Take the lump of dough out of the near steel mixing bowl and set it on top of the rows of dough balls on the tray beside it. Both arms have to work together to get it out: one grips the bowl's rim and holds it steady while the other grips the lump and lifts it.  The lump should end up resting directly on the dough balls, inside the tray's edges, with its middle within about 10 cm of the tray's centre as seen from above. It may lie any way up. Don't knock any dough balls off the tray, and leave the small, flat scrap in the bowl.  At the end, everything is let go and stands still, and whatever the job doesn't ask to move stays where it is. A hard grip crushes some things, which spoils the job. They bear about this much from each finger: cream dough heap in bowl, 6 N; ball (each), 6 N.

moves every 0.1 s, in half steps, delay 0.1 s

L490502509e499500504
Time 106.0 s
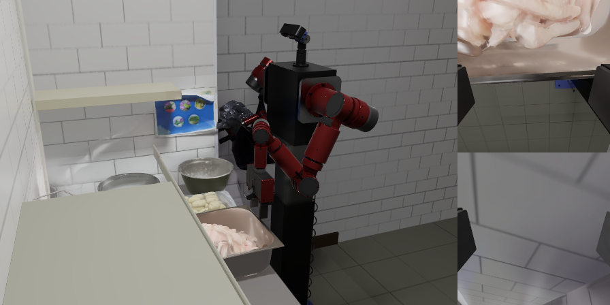C521 R485685807412537471459470586077e612640834 L526685590500600501472499596078e569664601

L466508537504498506500e492500512
L436512573509498512500e485500524
L414516612514496513500e479500537
L402514648520494515500e473498546
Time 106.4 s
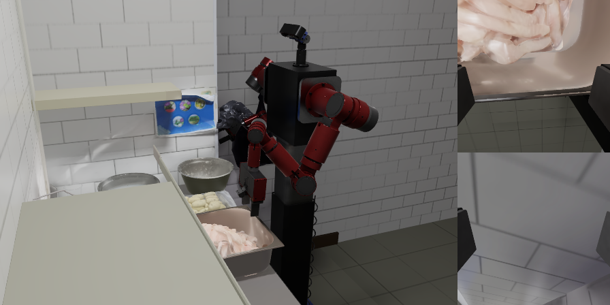C521 R485685807412537471459470586077e612640834 L516687601494600506470493595078e567663605

L404508678524494517500e471496551
L415498701529494514500e472492556
L433490712532494511500e471490560
L450480709533494507500e473488558
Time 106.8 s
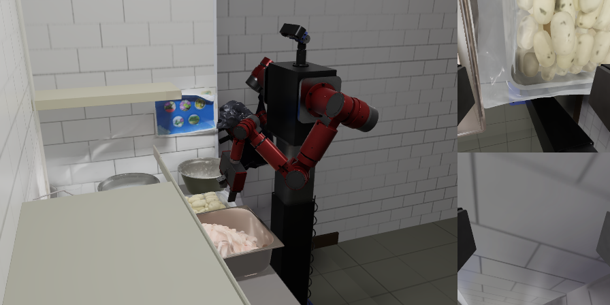C521 R485685807412537471459470586077e612640834 L496688640481595524466471589078e562662615

L470476695532494505500e477486553
L486474667527496501500e482488545
L496478626520498498500e486488535
L500484574513498500500e493492521
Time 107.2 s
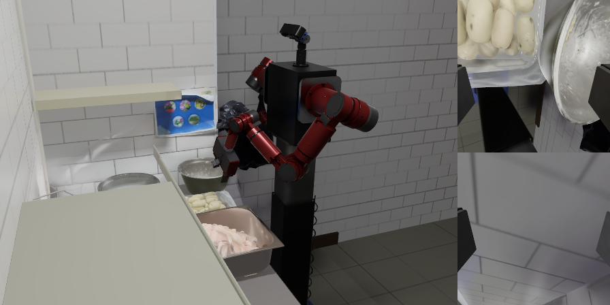C521 R485685807412537471459470586077e612640834 L490683678478587543462451579078e557660625

L501494528e497498508
L501500504
hold
hold
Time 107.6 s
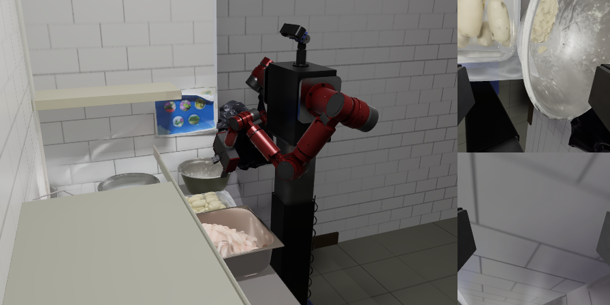C521 R485685807412537471459470586077e612640834 L490682684477586546462448577078e557660627

hold
L495518509e502502505
L486558527e511510512
L482590538e515514518
L492578529e514512515
L500536513e506506508
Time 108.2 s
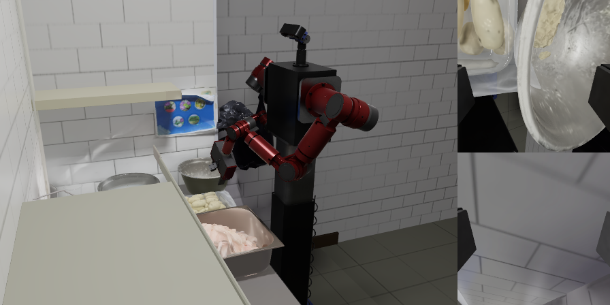C521 R485685807412537471459470586077e612640834 L487694689477585547462448577078e559661629

L501508503
hold
hold
hold
L500500500500500500460
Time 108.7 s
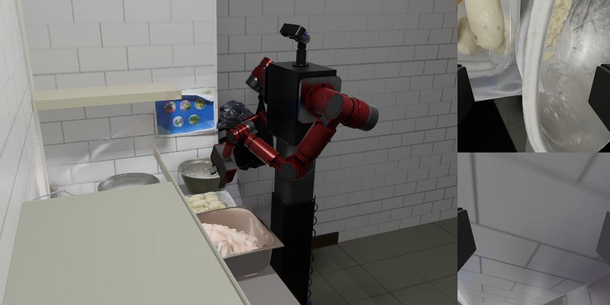C521 R485685807412537471459470586077e612640834 L488697690477586546462448577078e560662630

L500500500500500500460
L500500500500500500460
L500500500500500500464
L500500500500500500476
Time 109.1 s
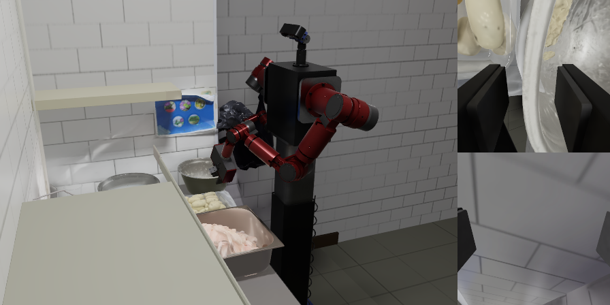C521 R485685807412537471459470586077e612640834 L488697690477586546462448577022e560662630

L500500500500500500493
hold
hold
hold
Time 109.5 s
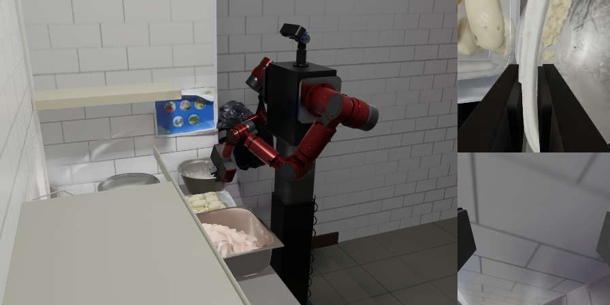C521 R485685807412537471459470586077e612640834 L487697690477586546462448577008e560662630

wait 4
R501500485492500497500e498502499
R504502446471502492500e495508496
R510500398445504483500e491514488
R522496353423502471500e488520487
R538488318414496462500e485522488
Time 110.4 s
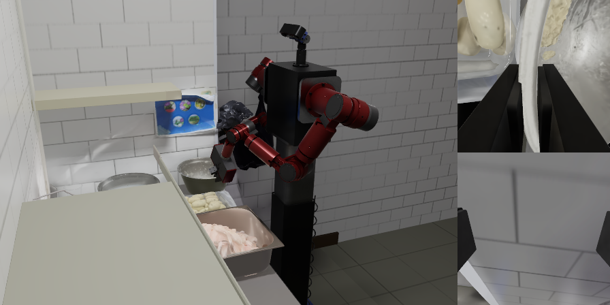C521 R487686791415535462460501591077e611642832 L487697690477586546462448577008e560662630

R556474302411492456500e485522482
R572458300415486453500e486520478
R579454322429482454500e488518481
R570450359445484464500e491514484
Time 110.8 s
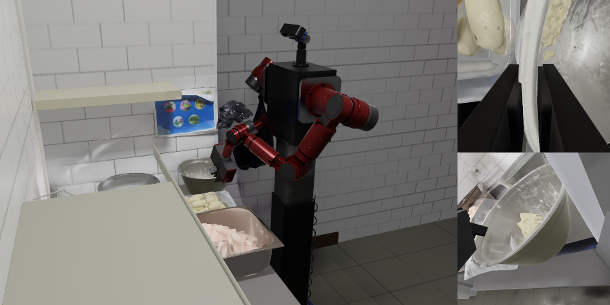C521 R500680751430530435467567567077e608646829 L487697690477586546462448577008e560662630

R546466417467490478500e495508490
R520486467488494492500e498504495
R505498493
R498498499
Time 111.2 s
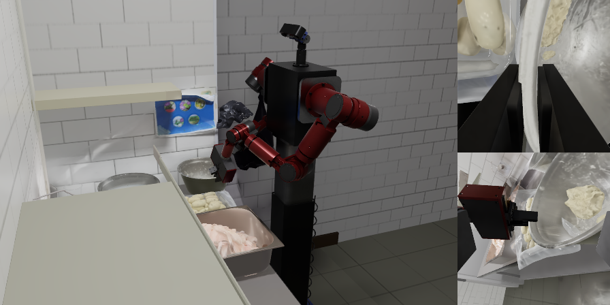C521 R508675735438525425473583549077e607648827 L487697690477586546462448577008e560662630

hold
hold
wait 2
R490500499500502500500e498504489
R463500489496506499500e485524469
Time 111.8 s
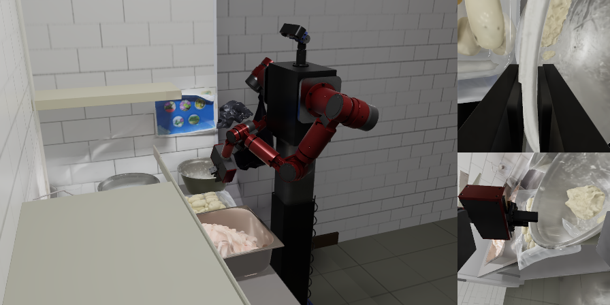C521 R508675735438525425473583549077e607648827 L487697690477586546462448577008e560662630

R431496478491510497500e467548444
R404484465485512495500e449564423
R391466454479512495500e433564407
R392448445475510493500e425556400
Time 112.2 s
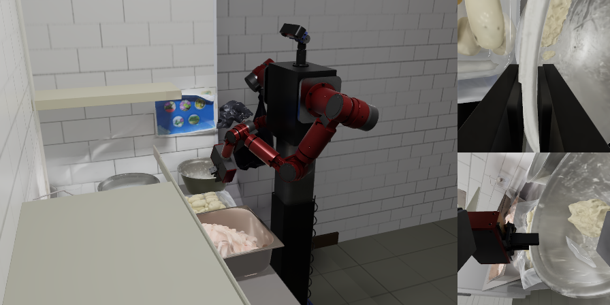C521 R493674730434522428480587544077e599658814 L487697690477586546462448577008e560662630

R403436439473508493500e422542401
R420430438475504493500e427528411
R442438448479500495500e440516430
R464456469486498497500e462506457
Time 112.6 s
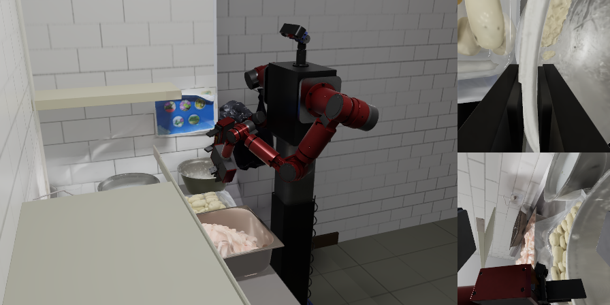C521 R475662718432513427487595529077e585666796 L487697690477586546462448577008e560662630

R488482487e485502482
R497494497
hold
hold
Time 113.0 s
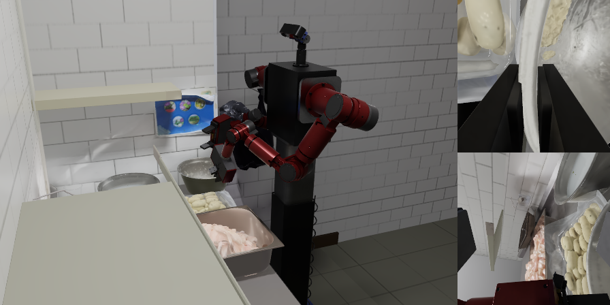C521 R472658715433511426488596525077e580667791 L487697690477586546462448577008e560662630

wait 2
R501512492508498503500e496500499
R505540472530490511500e481508493
R506572453558480522500e461514491
R500594451580476532500e443520487
R488602468591474536500e436518484
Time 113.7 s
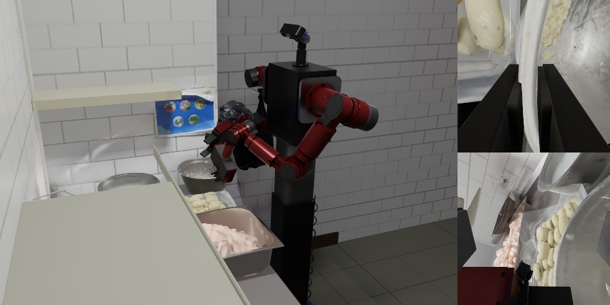C521 R473670708438527426474581552077e575669789 L487697690477586546462448577008e560662630

R473594493593476537500e432516483
R462572512583482535500e436512484
R461548520566486529500e449508489
R473524518541492516500e467504491
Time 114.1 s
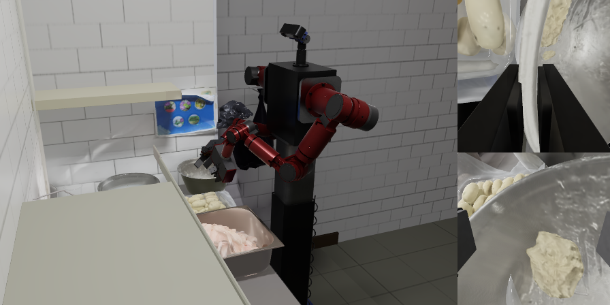C521 R467689708438555444449525582077e563671786 L487697690477586546462448577008e560662630

R489506507514498507500e487500495
hold
hold
hold
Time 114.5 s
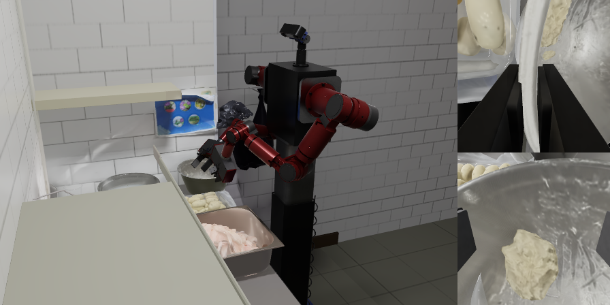C521 R465691709436558450446512583077e560672786 L487697690477586546462448577008e560662630

hold
R499500502500500500489
R500500500500500500489
R498500499502500501495
hold
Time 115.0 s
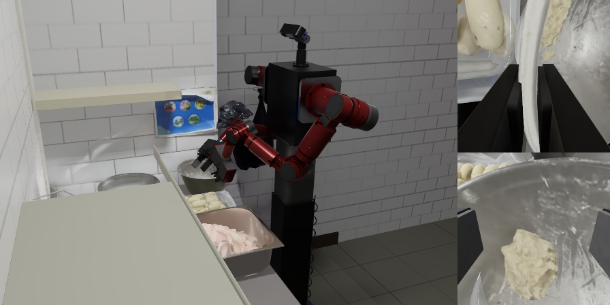C521 R465691710436558450446512583068e560672786 L487697690477586546462448577007e560662630

hold
hold
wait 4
R500500500500500500511
R500500500500500500511
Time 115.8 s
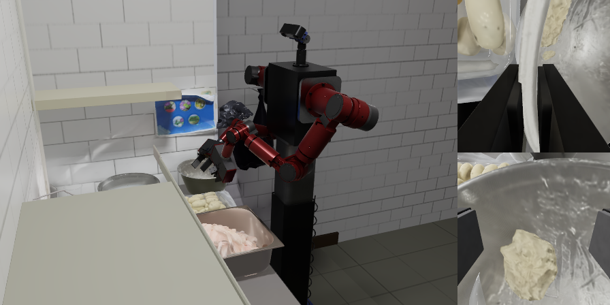C521 R465691709436559450446512583071e559672785 L487697690477586546462448577007e560662630

hold
hold
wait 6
R499512496501498498500e496500499
R496540486503498497500e488502498
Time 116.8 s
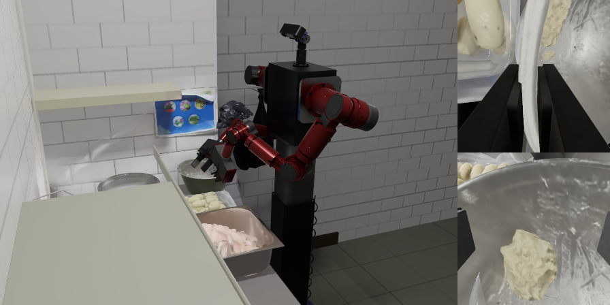C521 R465692709436559450446512583078e559672785 L487697690477586546462448577007e560662630

R491570478508496494500e480502495
R491588478509494493500e475502491
R494580481507496492500e477500494
R497556490506498494500e484500497
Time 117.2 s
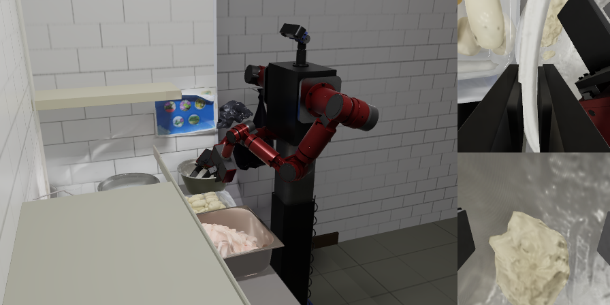C521 R464706705441564451443510582078e556672784 L487697690477586546462448577007e560662630

R497520497e494500498
hold
hold
hold
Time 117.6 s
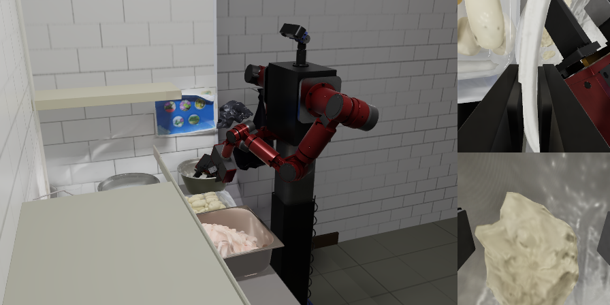C521 R463711704442566452443510582078e554672784 L487697690477586546462448577007e560662630

hold
R500512500496502499500e501502503
R497530501491506495500e503502503
R497536503491506495500e503502503
R499518502e502500501
R501506503
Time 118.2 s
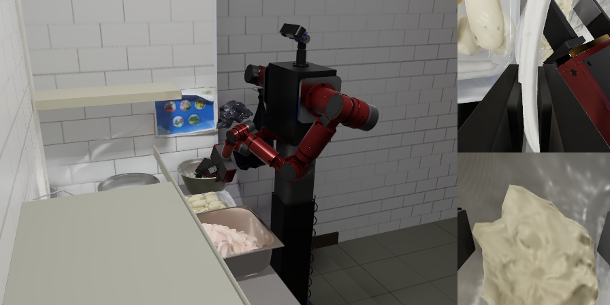C521 R463716704442565450446515583078e554672784 L487697690477586546462448577007e560662630

hold
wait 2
R495502513516496503500e492500497
R487506542544492509500e484498492
R485500548545492511500e482498492
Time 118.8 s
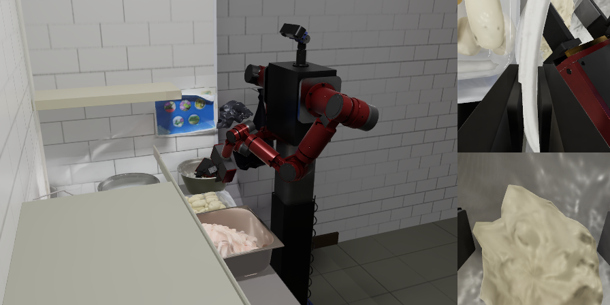C521 R463717706443567453445511583078e554672784 L487697690477586546462448577007e560662630

R491496520519494507500e492500497
R497498503
hold
hold
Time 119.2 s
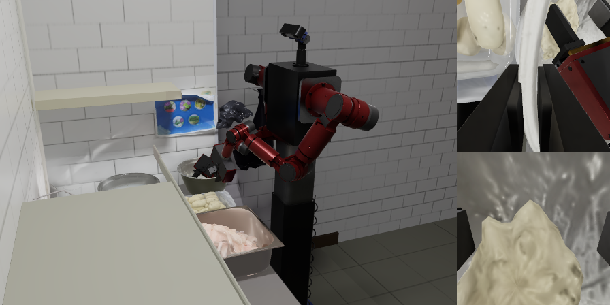C521 R461717711441572464441492581078e552672783 L487697690477586546462448577007e560662630

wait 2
R503500499501502498500e497498497
R508502496502510494500e491498495
R511500493501518492500e484496492
R510498495501522492500e480494491
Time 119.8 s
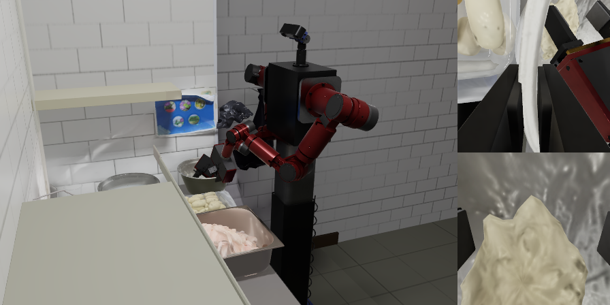C521 R462717711441574468446493584078e550672782 L487697690477586546462448577007e560662630

R510494501502528494500e478494490
R507490505501530496500e476494490
R504488508502528501500e478494490
R500490511501524503500e484494492
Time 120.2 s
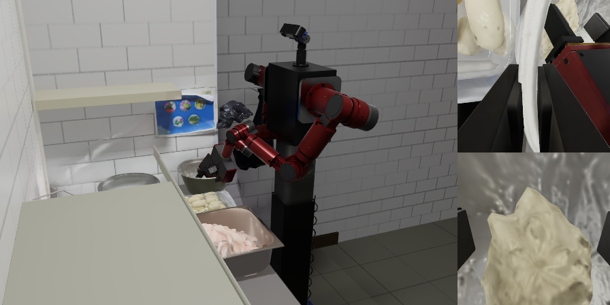C521 R464716712439577481464495593078e546670780 L487697690477586546462448577007e560662630

R499492508501514503500e489496494
R499496502e495498496
hold
hold
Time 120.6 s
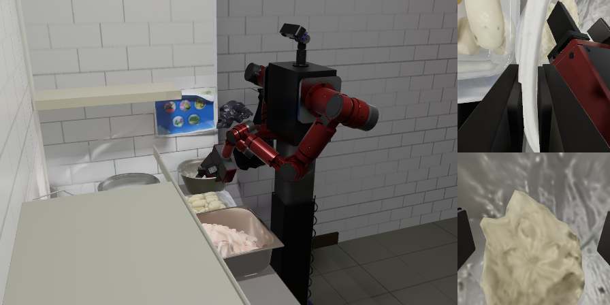C521 R464715713437576487472494596078e544670780 L487697690477586546462448577007e560662630

hold
hold
R497514501e504502501
R498540499497498501500e511504506
R502546501498496499500e514506507
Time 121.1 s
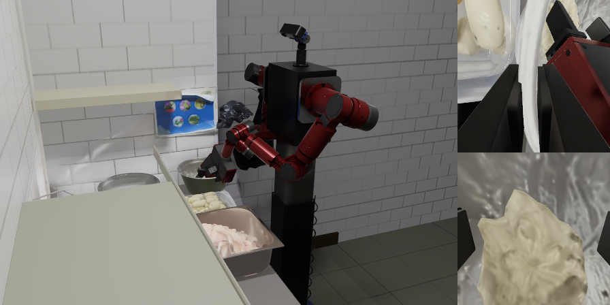C521 R463717713436576486472494596078e545670780 L487697690477586546462448577007e560662630

R504526506e509502505
R503506503
hold
hold
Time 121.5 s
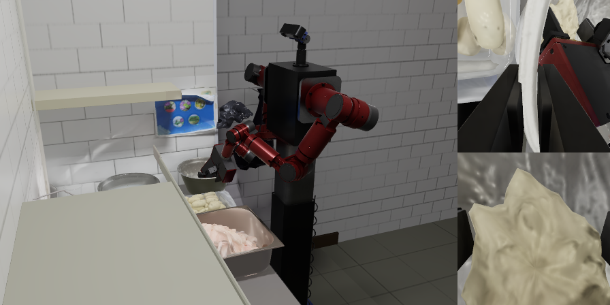C521 R464722713437576485471495595078e546670780 L487697690477586546462448577007e560662630

hold
Re501500503
R498500499498498499500e501502503
R498498499e501502503
Re500500500
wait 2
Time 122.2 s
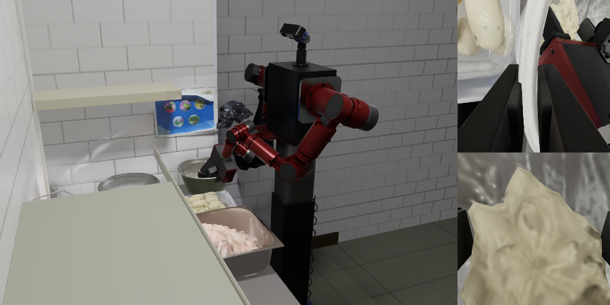C521 R464721713437576484470495595078e546670780 L487697690477586546462448577007e560662630

hold
hold
Re500500500
R498498499e500500500
R499498497498498499500e502500501
Re502500501
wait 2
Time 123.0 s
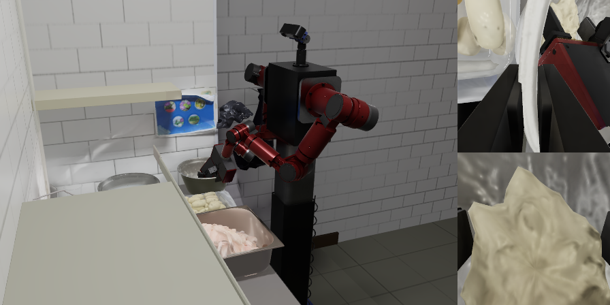C521 R463721713437576483469496595078e546671781 L487697690477586546462448577007e560662630

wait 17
Re500500500
R498498499e502500501
R498496499498500499500e502500501
Re501502503
hold
hold
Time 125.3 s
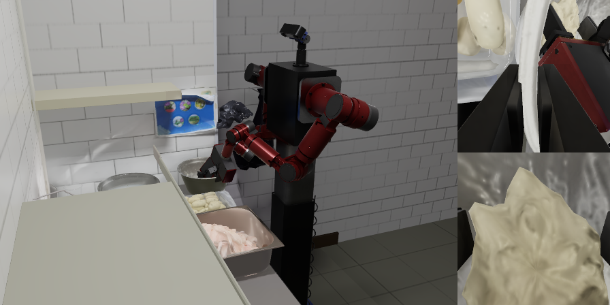C521 R463721713438576482469497595078e547671781 L487697690477586546462448577007e560662630

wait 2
Re501502503
R500502500498500499500e503502503
Re504502501
Re502500501
hold
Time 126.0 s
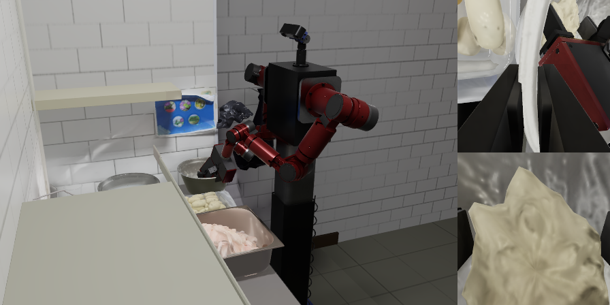C521 R463721713438576481469498595078e547671781 L487697690477586546462448577007e560662630

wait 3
R500500500498500499495
R500500500498500499495
hold
hold
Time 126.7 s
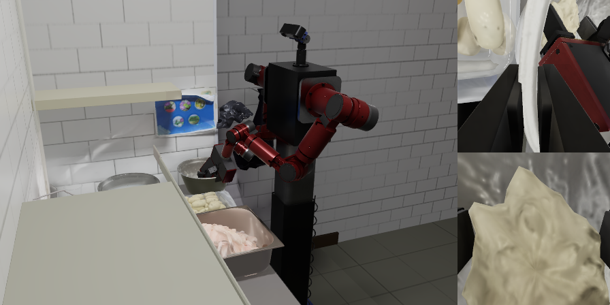C521 R463721713438576481469499595076e547671781 L487697690477586546462448577007e560662630

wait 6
R499492496497498501500e502500501
R501472485491496501500e508502503
R500446475480492502500e513502505
R498420470473488503500e518504508
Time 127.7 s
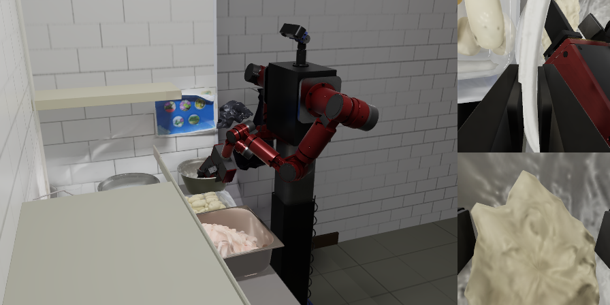C521 R463716710438575475466504594075e548671781 L487697690477586546462448577007e560662630

R494402475470486507500e520504509
R491388482467486510500e522504510
R489384494468490512500e524504510
R500500500500500500500
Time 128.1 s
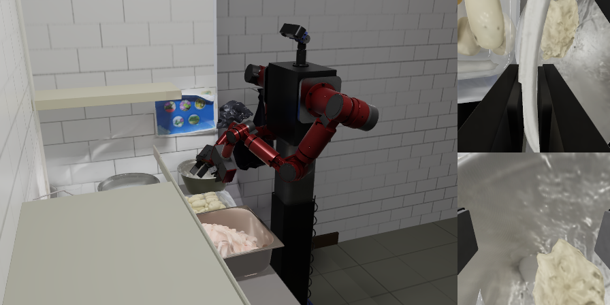C521 R462695705438563453456522587075e552672783 L487697690477586546462448577007e560662630

R500500500500500500500
R497468497492496504500
R497484501
hold
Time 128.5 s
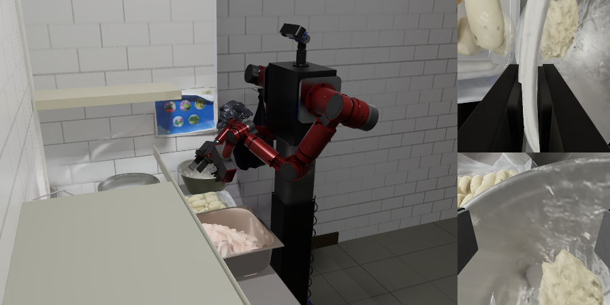C521 R461691705438561451455523586075e553672783 L487697690477586546462448577007e560662630

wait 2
R504514499503502497500e499500497
R511546498515506493500e487498494
R515578501527512490500e476496490
R510588514534518493500e469494487
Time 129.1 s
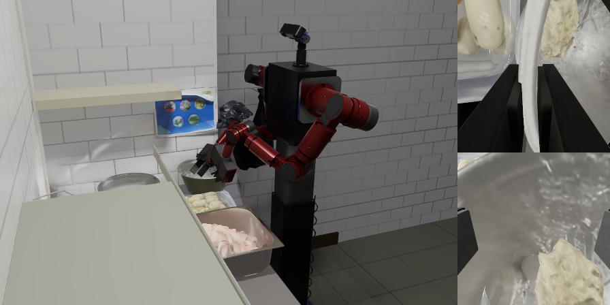C521 R463699706438567458459518589075e551671782 L487697690477586546462448577007e560662630

R504580531535520495500e467492486
R495560539531520502500e472492488
R492534529520514505500e482494492
R497510509508504503500e492498497
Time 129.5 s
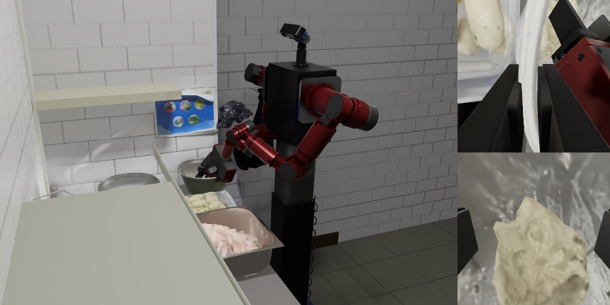C521 R464714712435575484473497596075e546670780 L487697690477586546462448577007e560662630

R497500501
hold
hold
hold
R500500500500500500492
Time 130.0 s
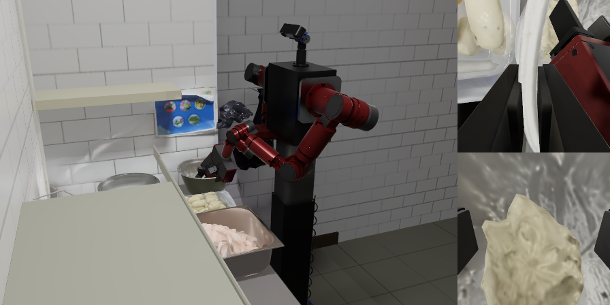C521 R463714713435574486474495596075e545670780 L487697690477586546462448577007e560662630

R500500500500500500492
hold
hold
hold
